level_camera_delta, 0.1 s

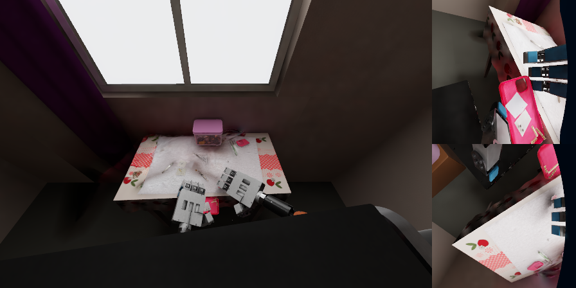R 117 669 253, 44 89 12, 32 -3 -95, 141, tips -103 -34 149, -166 -203 125, -133 -217 126, -104 -235 124. L -104 691 222, -38 92 9, -34 -23 91, 63, tips -101 51 143, -115 141 143, -85 152 141, -46 146 129. Base. Head -8 49. Camera 706, 0 75 66, 100 0 0

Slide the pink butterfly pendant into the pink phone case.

R502501502500500500501t500500500m500500500r500500500 L500500500500500500497t500500500i500500500m500500500r500499500
